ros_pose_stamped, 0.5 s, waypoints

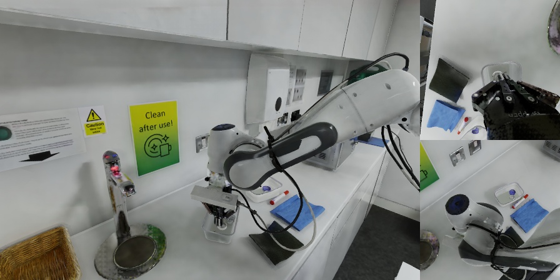R 585 280 62, 2 -1 -100, 87 49 2, 6. Camera 165 658 555, 74 -59 -33, -62 -78 1
pose: {position: {x: 0.5847, y: 0.2797, z: 0.0619}, orientation: {x: 0.504, y: 0.864, z: 0.003, w: 0.011}}
gripper: {position: 0.0057}

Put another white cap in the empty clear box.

pose: {position: {x: 0.6318, y: 0.0886, z: 0.1028}, orientation: {x: 0.739, y: 0.674, z: 0.001, w: -0.002}}
gripper: {position: 0.0004}
